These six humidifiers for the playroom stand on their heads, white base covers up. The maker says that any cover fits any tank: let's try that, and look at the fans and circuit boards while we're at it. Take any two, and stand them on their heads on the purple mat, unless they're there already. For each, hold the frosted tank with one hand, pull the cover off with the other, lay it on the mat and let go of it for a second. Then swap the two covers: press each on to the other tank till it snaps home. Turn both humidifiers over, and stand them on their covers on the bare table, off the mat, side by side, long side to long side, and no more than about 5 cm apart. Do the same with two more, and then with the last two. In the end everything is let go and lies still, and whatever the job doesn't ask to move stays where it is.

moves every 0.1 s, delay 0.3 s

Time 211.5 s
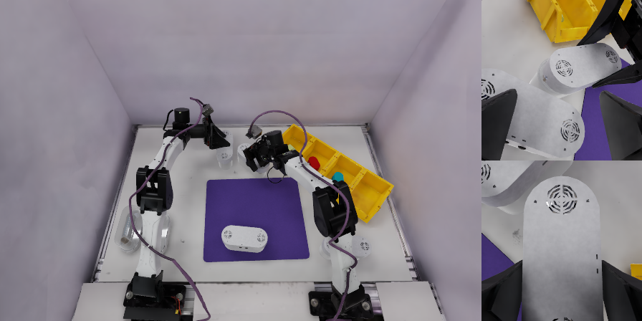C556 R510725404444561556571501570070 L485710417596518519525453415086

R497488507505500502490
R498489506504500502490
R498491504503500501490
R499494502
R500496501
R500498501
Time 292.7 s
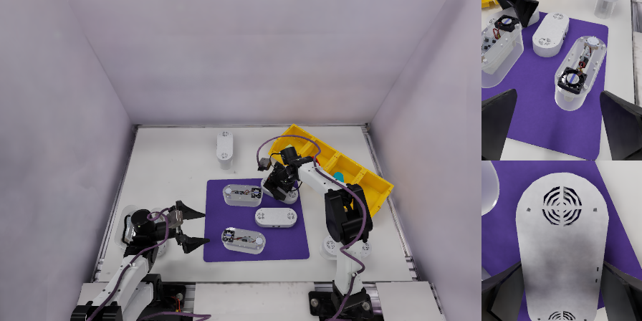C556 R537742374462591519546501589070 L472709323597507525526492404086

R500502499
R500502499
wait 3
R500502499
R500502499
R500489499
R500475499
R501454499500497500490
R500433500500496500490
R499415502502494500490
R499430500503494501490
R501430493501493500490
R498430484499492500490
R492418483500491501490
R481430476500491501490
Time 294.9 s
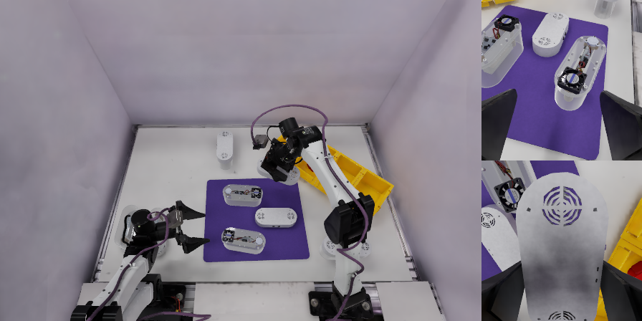C556 R530704373461591516536499593070 L472709323597507525526492404086

R473483463503498502490
R473481464506498503490
R475481466507498503490
R476480467507498504490
R477482467507498504490
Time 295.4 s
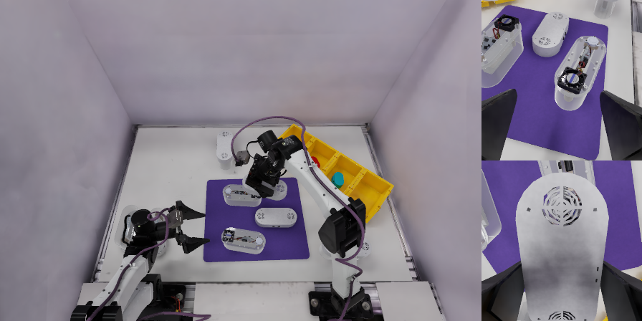C556 R517706355463593505528506596070 L472709323597507525526492404086

R479485466506499503490
R481486464506499503490
R482486464506499504490
R483487464506499504490
R484492466505499504490
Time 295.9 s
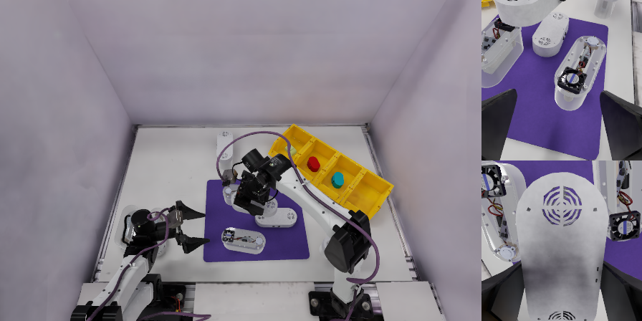C556 R507707340463593504522505597070 L472709323597507525526492404086

R485496470505499505490
R487500475505499505490
R490498482505500505490
R491497492506501505490
R493496498506501505490
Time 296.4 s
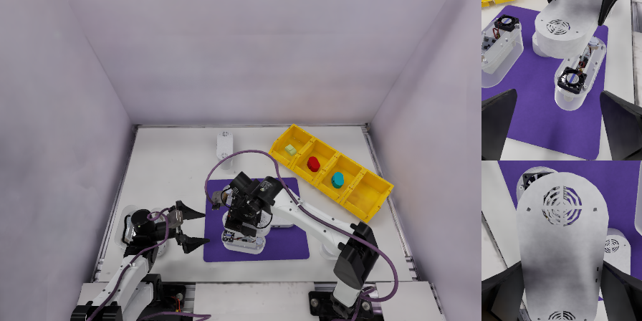C556 R502710325464593502518505598070 L472709323597507525526492404086

R495497502506501505490
R496496502505500505490
R496494502505500505490
R496492502505500505490
R496492501505500505490
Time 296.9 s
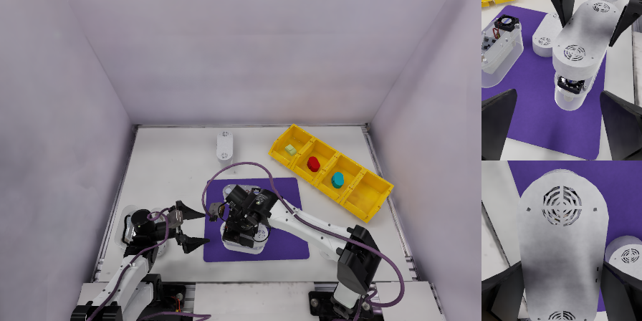C556 R501716320464593502517504598070 L472709323597507525526492404086

R496492501505499505490
R496491501505499505490
R496487502505500505490
R497485503505500505490
R497483503505500505490
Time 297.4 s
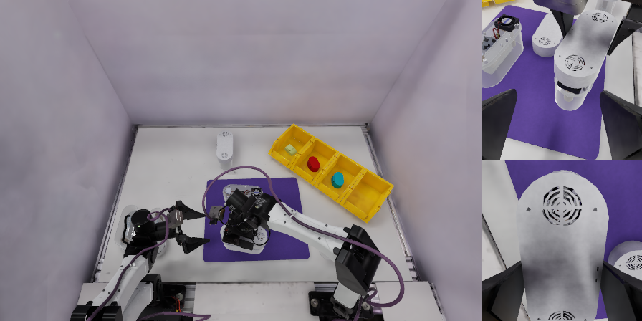C556 R500720319464593502516504599070 L472709323597507525526492404086

R498484503505500505490
R499484503504500504490
R499484503504500504490
R499485502504500504490
R499489502503500503490
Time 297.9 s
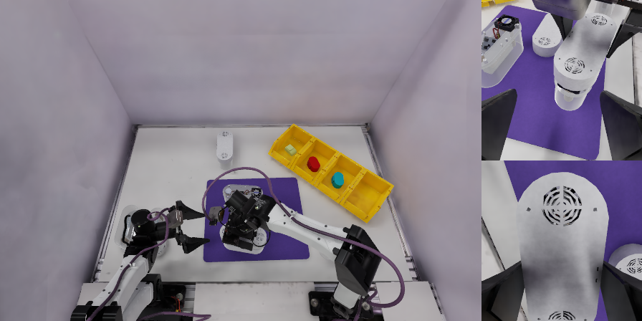C556 R500721319463593503516503599070 L472709323597507525526492404086

R499495502
hold
R499504500
R499504500
R499503500
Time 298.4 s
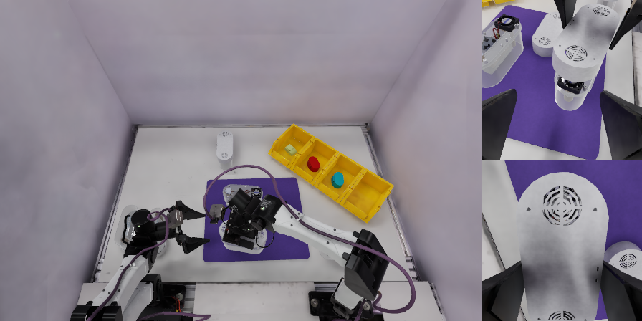C556 R500716320459591507516500599070 L472709323597507525526492404086

R499503500
R500503500
R500503500
R500503500
R500503500
R500503500
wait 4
R499502499
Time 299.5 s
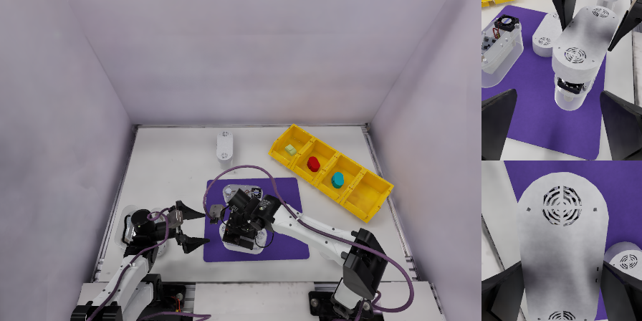C556 R500717320459591506516500599070 L472709323597507525526492404086

R499505499
R499507498
R500509498499499500490
R500508498
R500505499
R500503498
R501503498
R501503498
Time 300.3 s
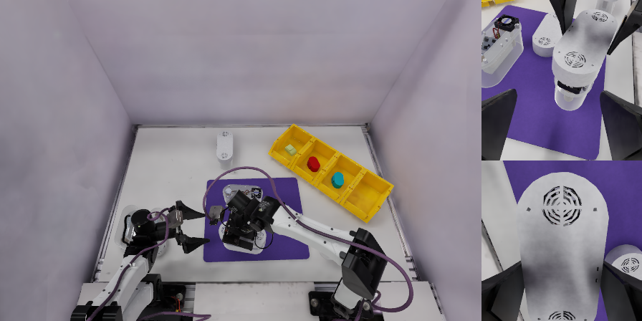C556 R499718320459591506516500599070 L472709323597507525526492404086

R501503498
R501502498
hold
hold
hold
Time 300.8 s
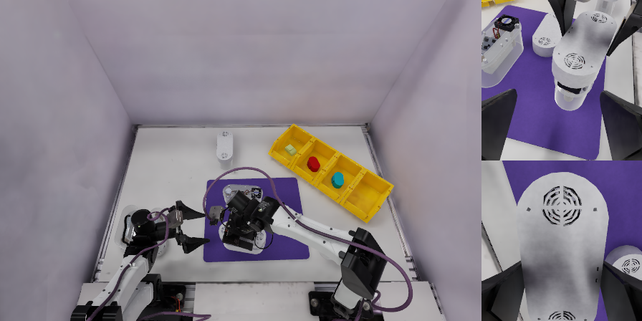C556 R499719320459591506516500599070 L472709323597507525526492404086

hold
hold
hold
R500501500
R501503500
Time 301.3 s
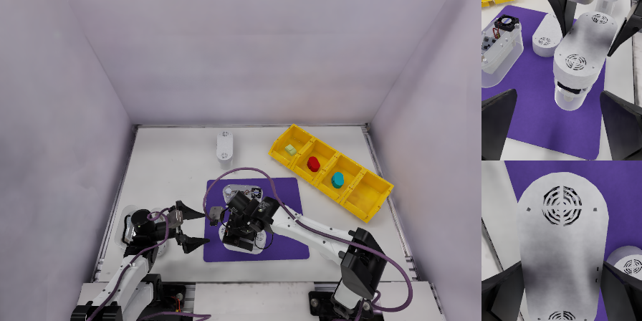C556 R499719319459591505516501599070 L472709323597507525526492404086

R501505500
R500506500
R499505501
R499504502
R499505502
R499505501
R499506501
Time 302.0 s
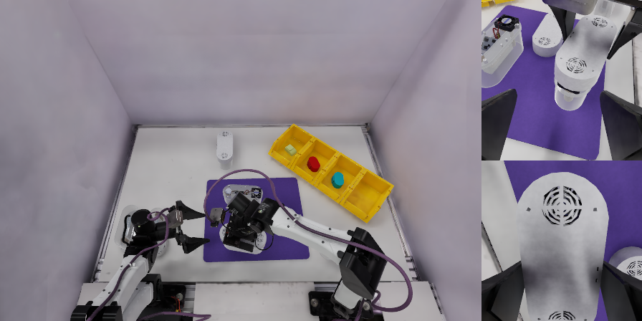C556 R500721319459591505516501599070 L472709323597507525526492404086

R499506501
R499506501
R499506501
R500506501
R500506501
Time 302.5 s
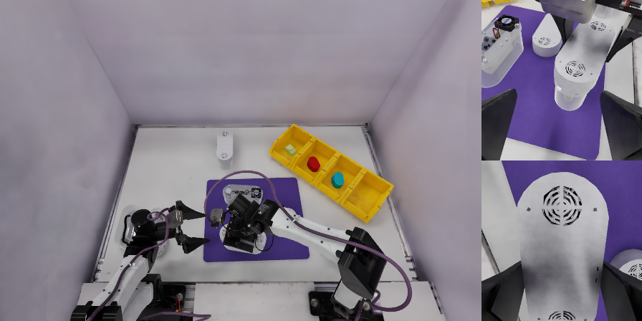C556 R500723319459591505515501599070 L472709323597507525526492404086

R501506501
R501505501
R501505501
R500505501
R500506500
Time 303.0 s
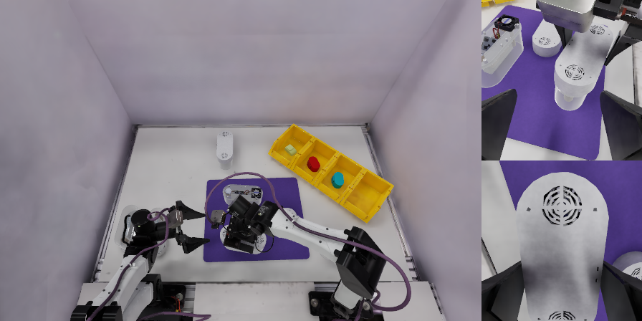C556 R500725319459591505515501599070 L472709323597507525526492404086

R501507500
R500500500
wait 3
R500502500
R500505500
R504510497498500497490
R508516494497500494490
R512521492496500493490
R514526490494500491490
R517529488493500489490
R519532487493500488490
R520529486493500488490
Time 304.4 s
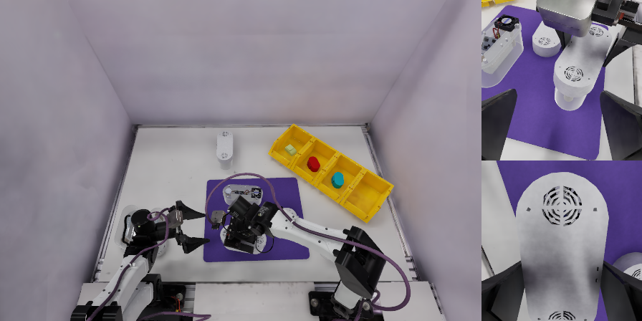C556 R500726319459591506515501599070 L472709323597507525526492404086

R522531485492500487490
R523534484492500487490
R525536483491500486490
R526538482491500485490
R526538482491500485490
R527539481490500484490
R528540481490500484490
R528540481490500484490
R528540481490500484490
R528540481490500484490
R528540481490500484490
R528540481490500484490
R528540481490500484490
R528540481490500484490
R528540481490500484490
R523533484492500487490
R519526487493500489490
R514519490495500492490
R509513493497500494490
R505506497498500497490
R500499500500500500490
R500500499500500500517
R501500499500500499517
R501500499500500499517
hold
